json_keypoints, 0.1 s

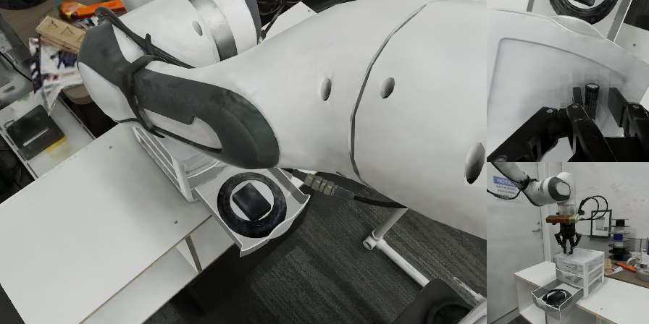R 665 -39 192, -1 0 -100, -29 96 0, 33. Camera 315 141 786, 35 -30 -89, -65 -76 0
{"arm": {"points": [666.8, -38.6, 312.1, 672.7, -64.1, 192.0, 657.3, -13.3, 192.2]}}

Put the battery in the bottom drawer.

{"arm": {"points": [670.7, -39.0, 307.3, 673.5, -49.0, 187.3, 667.6, -29.4, 187.3]}}
